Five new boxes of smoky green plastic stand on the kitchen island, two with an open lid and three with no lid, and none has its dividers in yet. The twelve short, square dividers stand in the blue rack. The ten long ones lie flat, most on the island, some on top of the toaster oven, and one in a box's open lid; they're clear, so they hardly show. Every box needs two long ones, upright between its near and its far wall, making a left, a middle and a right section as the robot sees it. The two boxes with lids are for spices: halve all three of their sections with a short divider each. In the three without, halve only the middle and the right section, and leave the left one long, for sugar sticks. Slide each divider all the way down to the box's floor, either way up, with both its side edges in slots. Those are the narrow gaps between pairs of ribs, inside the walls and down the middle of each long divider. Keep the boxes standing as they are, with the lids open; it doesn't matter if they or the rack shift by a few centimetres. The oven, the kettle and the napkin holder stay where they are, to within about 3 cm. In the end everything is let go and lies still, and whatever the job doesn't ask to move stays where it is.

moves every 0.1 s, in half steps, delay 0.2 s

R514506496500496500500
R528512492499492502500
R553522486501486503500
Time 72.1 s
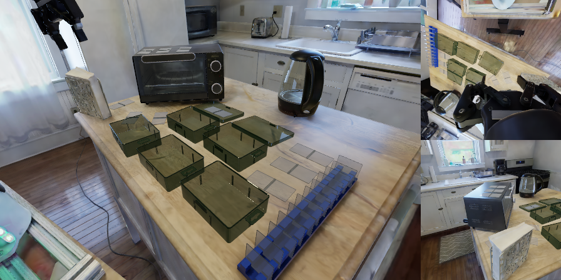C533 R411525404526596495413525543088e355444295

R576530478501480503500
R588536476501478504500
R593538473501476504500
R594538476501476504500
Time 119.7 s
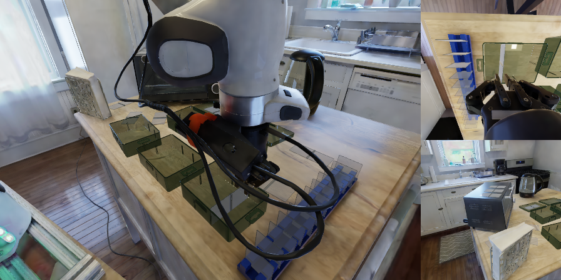C533 R513580333504600507435497576022e416447335

R475482498498502506500
R474492496498502506500
R474494496496502505500
R478492497
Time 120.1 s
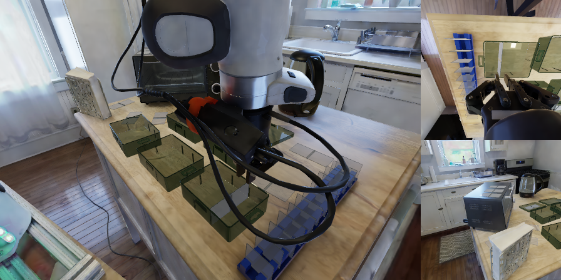C533 R513577333504600508435496576022e413445334

R483492501
R489492503
R494494500
hold
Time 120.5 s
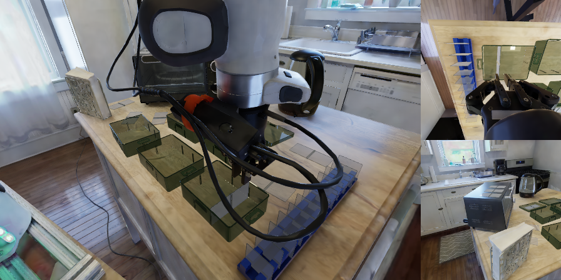C533 R511576333502600506435497576022e412444333

hold
hold
R504504501
R504504501
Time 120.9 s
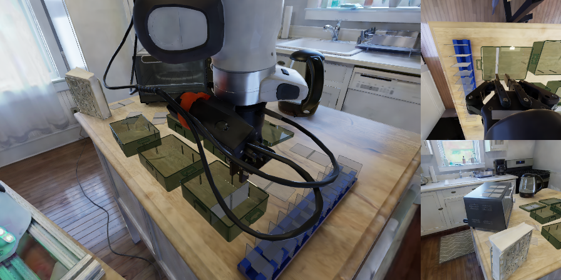C533 R510575333502600507436496576022e411444333

R504504501
R504504501
R504504501
R504504499
R504504499
R491486516500490500500
R477470532500478500500
R458466554500464500500
R440462569502454501500
R444470556504462501500
R438472556504460499505
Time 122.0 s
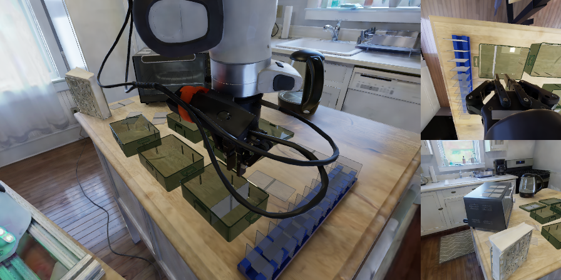C533 R507573339501600504426498568022e408442332

R434476556504456499505
R444480545504462499500
R441478552504460499500
R437478558504456499500
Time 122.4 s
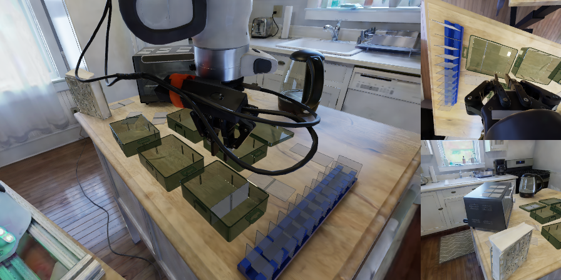C533 R500571347500600505415497552027e403440330

R447480546502462501500
R441478552502460501500
R438478556502454501500
R448480544504462499500
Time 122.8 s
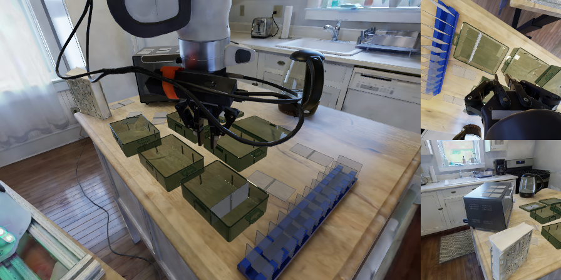C533 R493569355499600504407497536027e398439329

R444478551504460499506
R439478554504456499506
R449480542502462501500
R442478549502460501500
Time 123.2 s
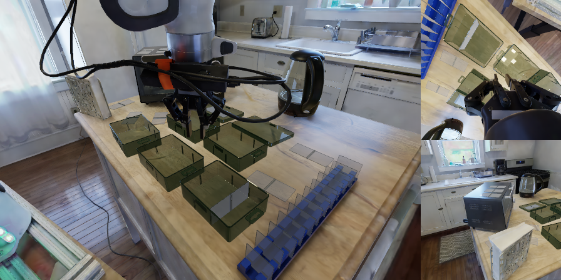C533 R486568364498600505401497517033e394438327

R440478554502454501500
R450480543503462499500
R444480549503460499500
R441480552502456501500
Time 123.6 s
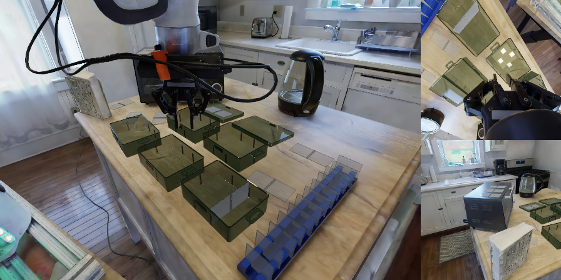C533 R479566372497600504400497498033e391437326

R449482540502462501500
R447480546502460501506
R442478551502454501506
R451482541502462501500
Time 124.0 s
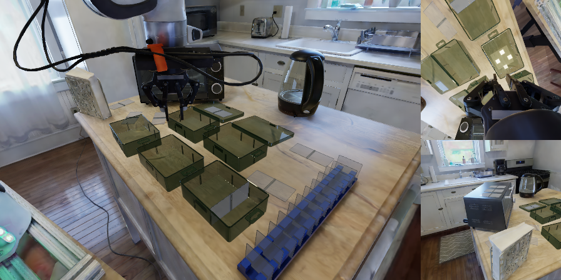C533 R472564380496600503402497479035e388437325

R447480546503460499500
R444480551503456499500
R452482539502462501500
R447480546502460501500
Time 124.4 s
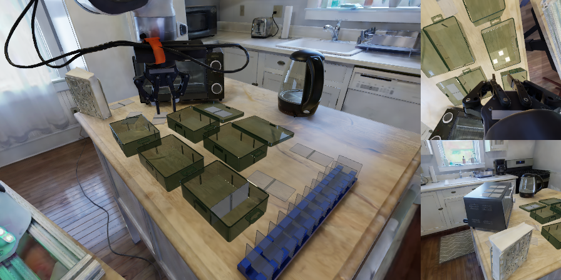C533 R465563388496600503408498461039e386436325

R444480549502454501500
R456482540502462501500
R449480547502460501505
R447478552502456501505
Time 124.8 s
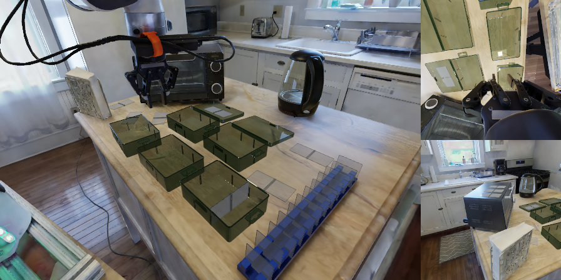C533 R458561396496600502417498444039e385436325

R457480543502462501500
R452478550502460501500
R450476557502456501500
R461478548501462503500
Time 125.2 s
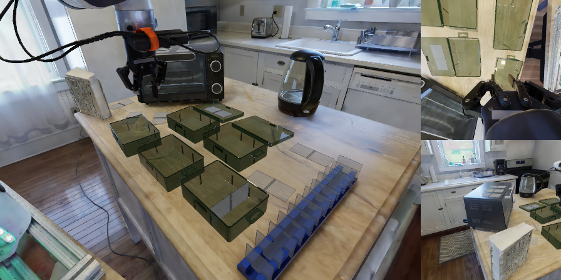C533 R450560404496600501431498428044e383436325

R457476555501460503500
R453476561501456503500
R463480551501464503500
R456482559501460503506
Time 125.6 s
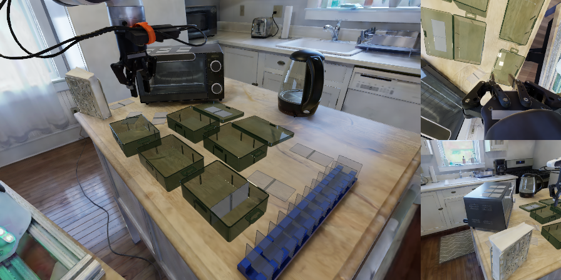C533 R444558411497600501445499417044e383436326

R452484564501456504506
R461488555501464504500
R457488562501460504500
R453488569501456504500
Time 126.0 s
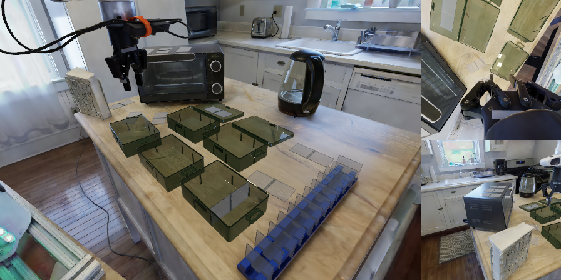C533 R437555418498600500462499408050e382436327

R460490559500464506500
R454488565500462506500
R450488572500458506500
R459490562500464506500
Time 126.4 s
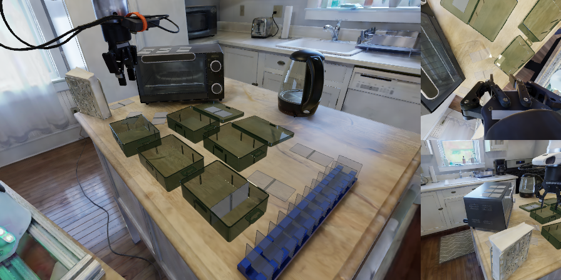C533 R430554426498600500480499402050e382436330

R453490569500462506505
R448488571500456506505
R457490562500464506500
R451488568499462508500
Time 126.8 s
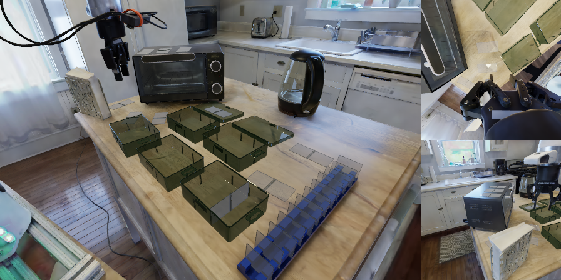C533 R424552434499600499499499400056e382437334

R447488573499456508500
R457490562499464508500
R451490568499462508500
R445490573499456508500
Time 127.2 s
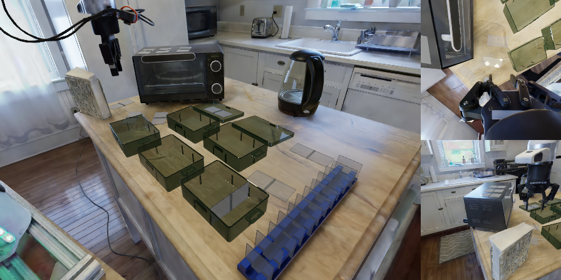C533 R417550442499600499518499402055e382437338

R454492563499464508500
R448492569499462508506
R444492575499456508506
R454494563498464508500
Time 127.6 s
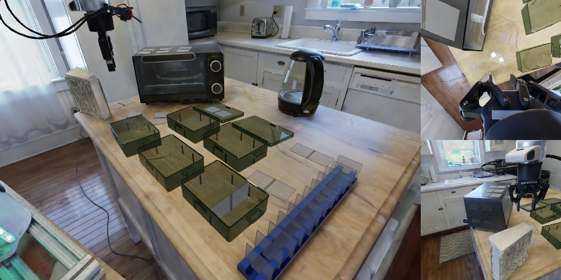C533 R410549450500600498536499407057e382438343

R449508566498462506500
R448522571498458506500
R458522560498466506500
R463542557498468506500
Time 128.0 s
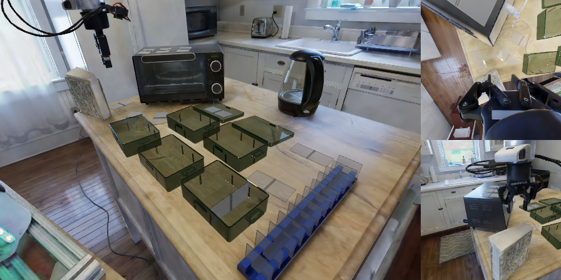C533 R403549458499600498553499415062e383440348

R470556555499470504500
R472564554501470504500
R478556550503476503500
R481550544503480503504
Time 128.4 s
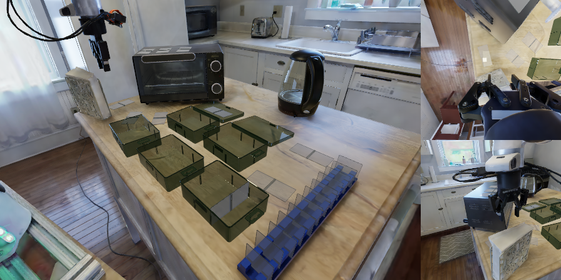C533 R397556463498600496564498423062e383443355

R487542542503482503500
R488534538503484503500
R488530536504484501500
R490526532504486501500
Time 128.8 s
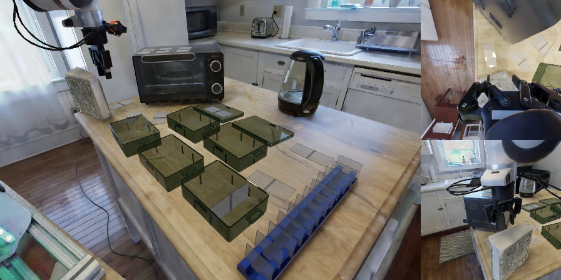C533 R395563466498600496570499429066e384445361

R490522530504488501500
R493520529504490501500
R493520529504490501500
R493520529501490503500
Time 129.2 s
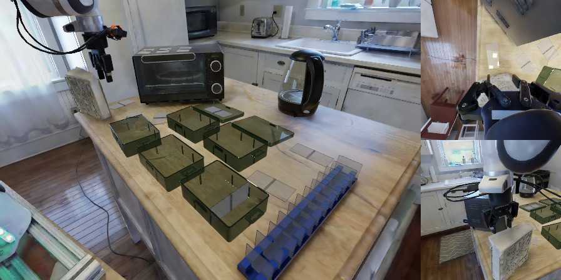C533 R394566468498600496573499431066e384447363

R493516527501490503500
R495512523503492503500
R497508522504494501500
R498504520504494501500
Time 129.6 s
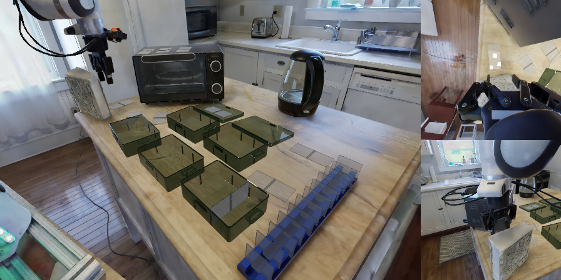C533 R393568469498600496574498433066e384448365

R498502518504494501500
R496502518503496503500
R497504516
R499504510
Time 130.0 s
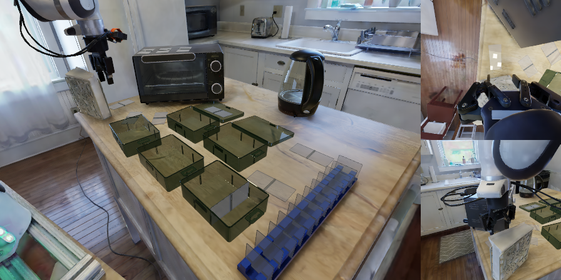C533 R393568470498600497575499434066e384448366

R498504506
hold
hold
hold
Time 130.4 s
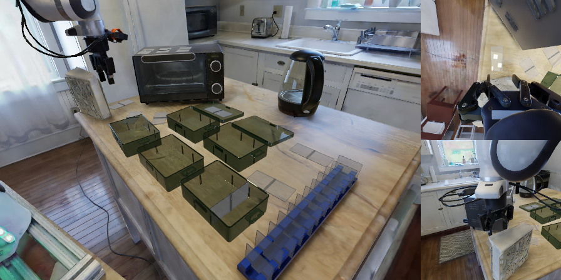C533 R393569472498600497576499435066e385449367

hold
hold
hold
hold
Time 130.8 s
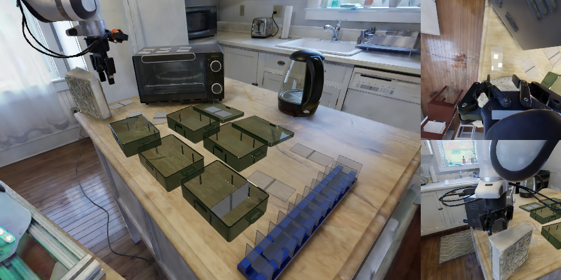C533 R393569472497600497576500435066e385449367

hold
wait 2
R501508496500496500500
R501516496500492500500
R501530496500492500500
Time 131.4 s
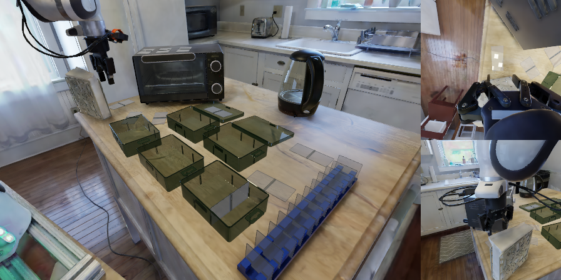C533 R392569472497600497576500435066e385449367

R499540496501492498500
R499548496
R500548494
R502546494
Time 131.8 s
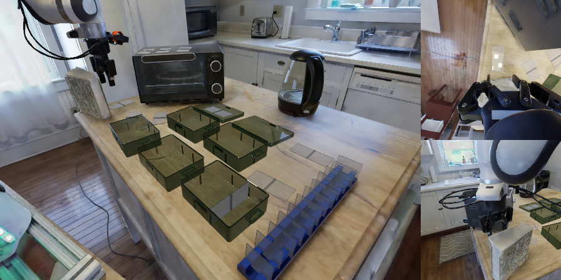C533 R392572472497600497578501438066e385450368

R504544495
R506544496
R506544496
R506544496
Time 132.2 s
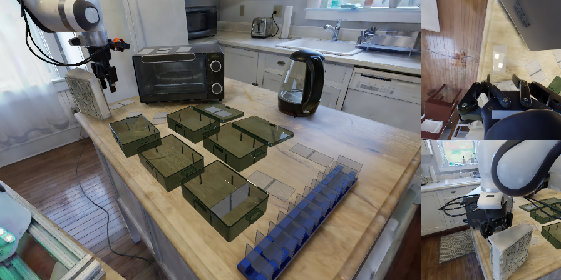C533 R392578472496600497578501438066e386452371

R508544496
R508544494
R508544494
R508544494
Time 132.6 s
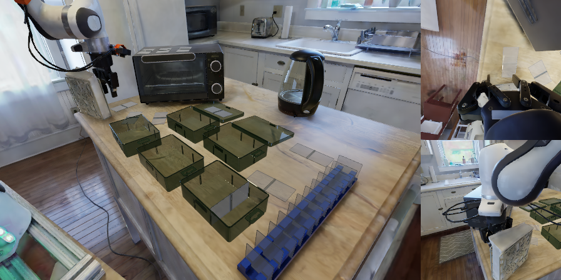C533 R391584472496600497578502438066e386454373

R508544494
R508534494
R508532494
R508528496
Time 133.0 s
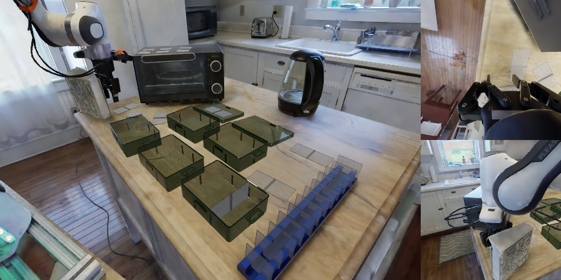C533 R391589472495600497579502438066e387456376

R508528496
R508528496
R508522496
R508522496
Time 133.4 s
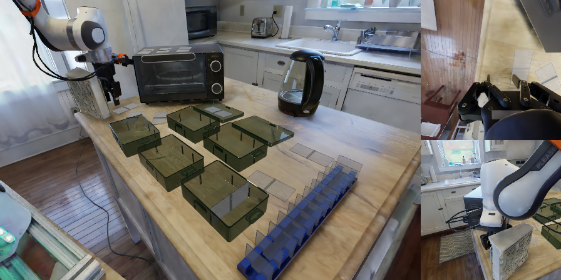C533 R391592472495600497579502438066e387457377

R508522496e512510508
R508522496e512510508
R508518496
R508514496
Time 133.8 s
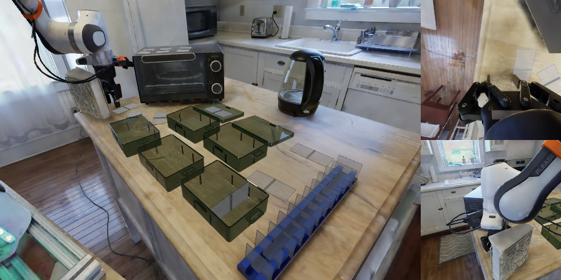C533 R392594472496600497579502439066e388458378

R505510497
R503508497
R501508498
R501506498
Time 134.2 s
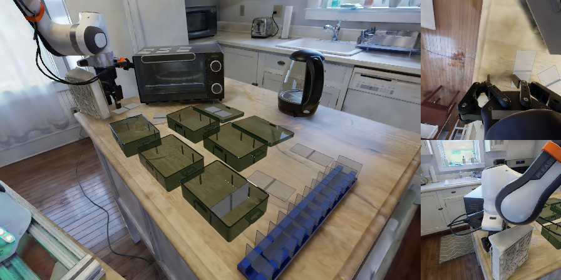C533 R392595472497600497579501439066e389459378

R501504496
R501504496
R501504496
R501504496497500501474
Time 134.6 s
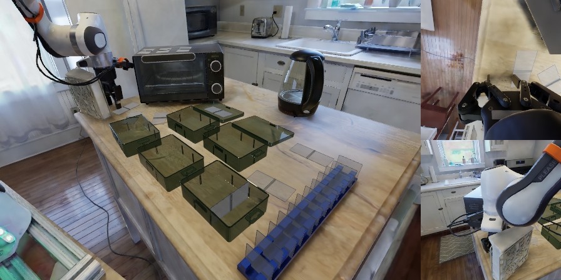C533 R392596472498600498579500439066e389459378

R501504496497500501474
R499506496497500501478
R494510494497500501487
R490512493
